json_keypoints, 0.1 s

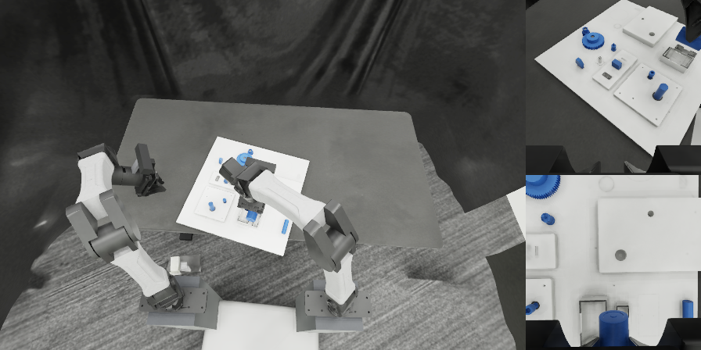R 267 18 79, 29 -10 -95, -28 -96 1, 29. L 332 322 106, 30 -70 -65, -92 -39 1, 26. Camera -92 -14 961, 49 0 -87, 2 -100 1
{"right": {"points": [232.7, 29.9, 193.6, 274.1, 41.9, 79.0, 260.4, -5.4, 79.6]}, "left": {"points": [296.9, 406.0, 184.3, 311.3, 312.8, 106.6, 353.3, 330.7, 106.3]}}

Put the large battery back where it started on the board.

{"right": {"points": [223.0, -2.8, 199.9, 261.6, -2.8, 85.8, 255.9, -21.9, 85.6]}, "left": {"points": [297.0, 406.0, 184.3, 311.5, 312.9, 106.6, 353.1, 330.5, 106.4]}}
